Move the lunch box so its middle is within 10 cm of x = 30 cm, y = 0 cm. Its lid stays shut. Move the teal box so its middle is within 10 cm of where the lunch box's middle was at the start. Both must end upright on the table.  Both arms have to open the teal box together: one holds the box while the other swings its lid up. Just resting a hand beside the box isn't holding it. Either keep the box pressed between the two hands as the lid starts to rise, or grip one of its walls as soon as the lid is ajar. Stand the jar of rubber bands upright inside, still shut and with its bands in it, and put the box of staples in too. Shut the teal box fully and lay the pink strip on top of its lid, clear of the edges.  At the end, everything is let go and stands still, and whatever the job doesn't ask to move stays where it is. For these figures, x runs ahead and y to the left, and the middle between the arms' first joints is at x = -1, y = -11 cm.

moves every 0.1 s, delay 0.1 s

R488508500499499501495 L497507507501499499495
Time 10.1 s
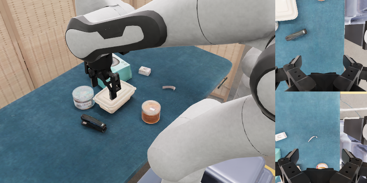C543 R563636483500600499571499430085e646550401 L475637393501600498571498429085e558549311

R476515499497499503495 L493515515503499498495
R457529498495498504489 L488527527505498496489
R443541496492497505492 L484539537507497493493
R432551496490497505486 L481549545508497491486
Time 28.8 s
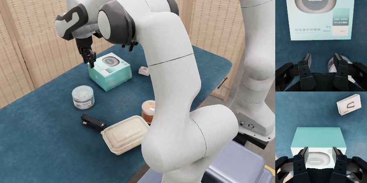C543 R489674525470592476564501423048e579562462 L445674490503600501564499423047e503572393

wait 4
R499514503 L499513502
R498527505 L498527503501499500500
R496540503 L499540505
R493549501 L500549508
R489548498 L502548511
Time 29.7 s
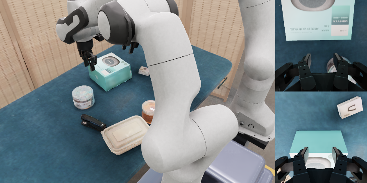C543 R490680526471593477563501423048e578563463 L445680489504600501564498423047e503573393

R486543495498498502500 L503543514
R483531494498498503500 L504531516
R481520495499498503500 L505521517
R478511495499499504500 L505512519
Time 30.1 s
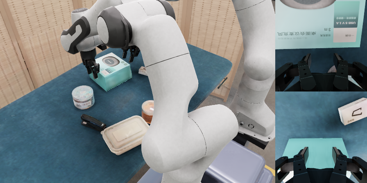C543 R490692523473593476564499423048e574568465 L447691490504600500564498423047e502577396

R476506495499499504500 L506507520
R477504496499500504500 L505505520
R479505497498500503500 L503505519
R483503499498500503500 L500504517
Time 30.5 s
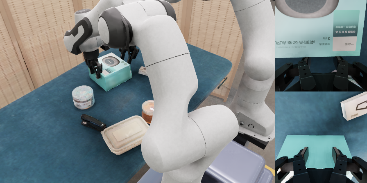C543 R487693521472593477565500424048e573569465 L451692492504600501564498423047e503578397

R485502501498501503500 L498503515
R487498496498501503500 L500499510
R490495491498501503500 L503495505
R495492479498501503500 L508493493
R502490467498500503500 L514491481
R509490451497500502500 L522492466
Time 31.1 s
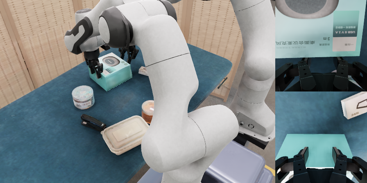C543 R487693520472593477565501424048e573568464 L451692491504600501564498424047e503576396

R515491440497500503500 L528492454
R520491431497500503500 L532493446
R523491427498500503500 L535493441
R525491426498500503500 L537493440
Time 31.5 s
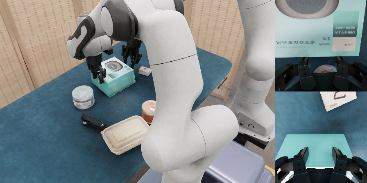C543 R492692507473593477565500424048e576562458 L456691478504600500565498424047e506567390

R525491427498500503500 L538493441
R522491432498500503500 L535494447
R519491439498499503500 L532495453
R513495451498499503500 L526499466503502500500
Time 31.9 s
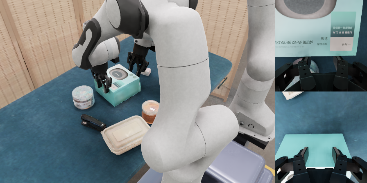C543 R500692489472593477564500423048e582555451 L464691460504600500566497425047e511557380

R508499462498499503500 L520503477503502500500
R501504474498499503500 L513508490
R497510482498499503500 L509513498
R495509486498499502500 L506512503
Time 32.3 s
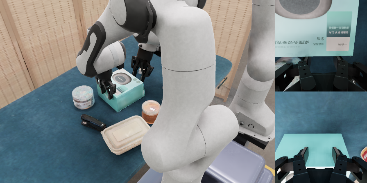C543 R504692481472593477564501423048e585552447 L468691451503600500565498424047e514553374

R494508488 L505510506
R494507489 L504508507
R493507490 L503507508
R493507490 L503507508
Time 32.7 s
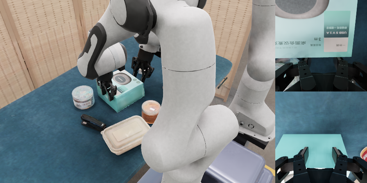C543 R504693480471593477564501423048e585552447 L469692450503600501565499424047e514553374

R493507490 L503507508
R493506490 L503507508
R493506491 L503507508
R493505491 L503506508
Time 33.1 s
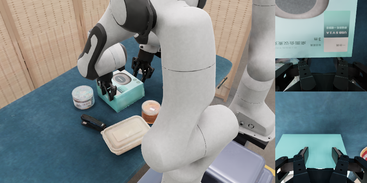C543 R504693480471593477564501423048e585552447 L469692450503600501565499424047e514553374

R493505491 L503506508
R493505492 L504505508
R493505492 L504505508
R493505492 L504505508
R493505492 L504505508
R493505492 L504505508
R493505492 L504505508
R493505492 L504505508
R493505492 L504505508
R494500492 L504504508
R495496492 L504504508
R497489492497499501500 L504504508
R499481492497499502500 L504504508
R499470492497499502500 L504504508
R500460491496499503500 L504504508
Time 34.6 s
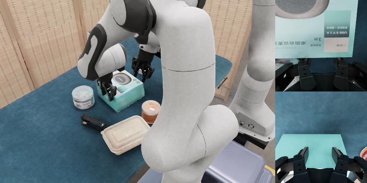C543 R504693480470593477564502423048e586552446 L469693450503600502564499423047e514553374

R498450490496499503500 L504503508
R496443488495499503500 L504503508
R493441485495500502500 L504503508
R490441482495500502500 L504503508
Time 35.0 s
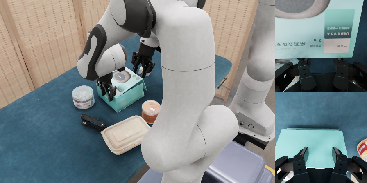C543 R504684480468592476565503424048e592548443 L468693450503600502564499423047e513553374

R486445480495500502500 L505503508
R484449478495500502500 L505503509
R487463480496500501500 L505503509
R490476483497500499500 L505503509
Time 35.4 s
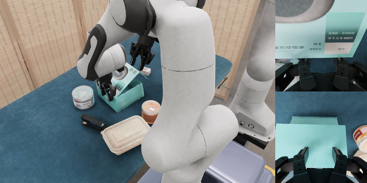C543 R501670478465590475564503424048e599545439 L468693450503600502564499423047e513553374

R493488487497500498500 L505503509
R495494489497499498500 L505503509
R496497490497499498500 L505503509
R496497491497499498500 L505503508
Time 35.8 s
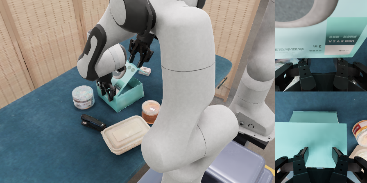C543 R500666476464590474564504423048e602544437 L468693450503600502564499423047e513553374

R496497491497499498500 L505503508
R496497491497499498500 L505503508
R496497491497499498500 L505503508
R496497491497499498500 L505503508
R496497491497499498500 L505503508
R496497491497499498500 L505503508
R496497491497499498500 L505503509
R496497491497499498500 L505503508
R504496504497500498500 L499502507
R511495517497500498500 L493501506
R525505528495500501500 L492500505506501493500
R536513538493500504500 L490499504511501487500
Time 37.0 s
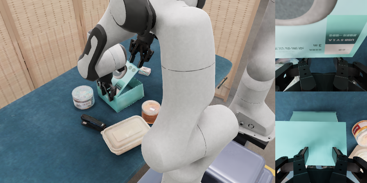C543 R501666477464590474564503423048e602544437 L469693451504600502564499423047e513553374

R542531543492499506500 L488497502516501482500
R545546542491499508500 L486494500517500480500
R532557530491499508500 L488492500518501479500
R519563519491499509500 L491490502518501478500
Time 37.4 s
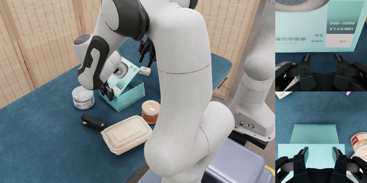C543 R511673486460586469563502423048e601545441 L469693451518597515565500424047e509554372

R495552500491499509500 L493489505519502477500
R476539487491498510500 L494489507520502477500
R465496484494498508500 L494491507515502483500
R462458485496498506500 L493493507510502490500
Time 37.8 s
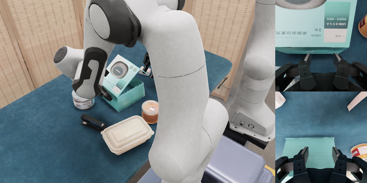C543 R516691486453580462563500422048e592550451 L468691450540585533565499424047e502555369

R465427487501499502500 L491491505505502494500
R471409487503501498500 L490487503504502496500
R473404480506501494500 L478479492504502496500
R472406473508501491500 L467473481505502495500
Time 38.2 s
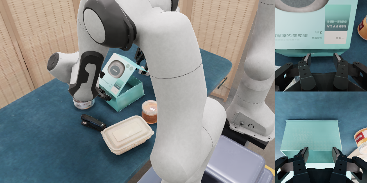C543 R504677481453580462564501423048e595548445 L467690450545581537565499424047e499556367

R467417465509501490500 L454467468505502494500
R461427462509501489500 L446464458505502494500
R453441459509501488500 L445464454504502495500
R448452459509501487500 L447465455504503495500
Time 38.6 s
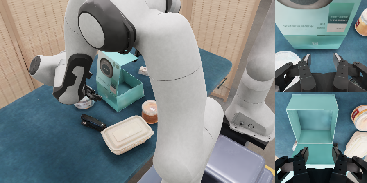C543 R493653470461587470565502424048e605543434 L456684443548577541565499424047e496555364

R442466458509501487500 L459471464503503496500
R438476458509502486500 L469477472502504497500
R433491459509502486500 L482484483501504498500
R429502460509502486500 L491489490500504498500
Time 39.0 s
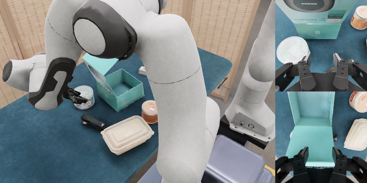C543 R477641453471594479565503424048e601544432 L444677434550574544566500425047e494555359

R438509472507502488500 L495493493500504498500
R449512483505502490500 L496494493499504498500
R479506511503503493500 L495494493499504499500
R505498534503503495500 L494494493499503499500
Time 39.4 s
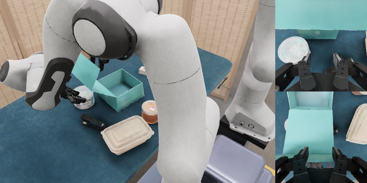C543 R461644439480597485566502425048e588548434 L443676433551574544565500424047e493555359

R529500557502500496506 L494495494
R545505571503497497506 L495497496
R554518577502493498508 L497499498
R558529576501491498500 L500501500
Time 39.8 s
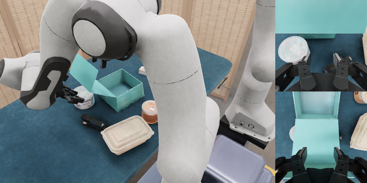C543 R463646449483597486566501425054e586549436 L442675432552574543564499423047e493555358

R557535572501490499507
R554538570501490500500
R551539568501489501507
R550539568500489501500
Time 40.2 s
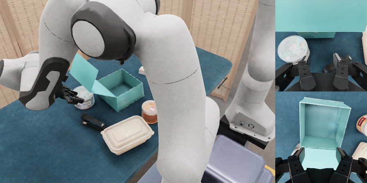C543 R481659472487598485574500432063e590549441 L442675431553574542563499423047e492556359

R547540569500489501508
R546542570500489501505
R544543570500489501508
R543544570500489501500
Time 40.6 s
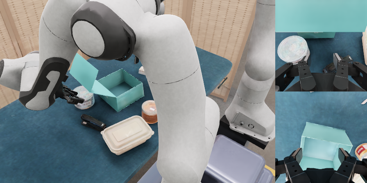C543 R496671490488598483581500441072e590550447 L442675431553574542563499423047e492556359

R542543568500490501507
R540542567500490501500
R533535558500492501506
R525529551500493501500
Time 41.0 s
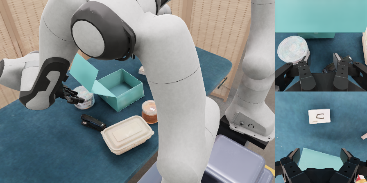C543 R510685508490598482587500450080e588554455 L442675432553574542563499422047e492556359

R512517536500495501500
R503507524500497501500
R498500516
R497497512
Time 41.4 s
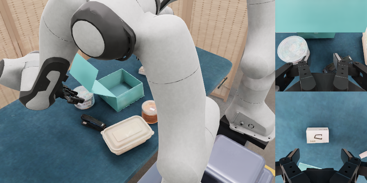C543 R515691516491598481589500454082e586557461 L442675432553574542563499423047e492556359

R498497511
R499497510
R500498509
R501500507
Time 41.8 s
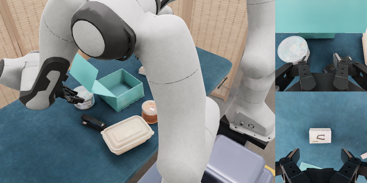C543 R514690517490598482589501455082e586557461 L442675432553574542563499423047e493556359

R502501504
R502501501
hold
hold
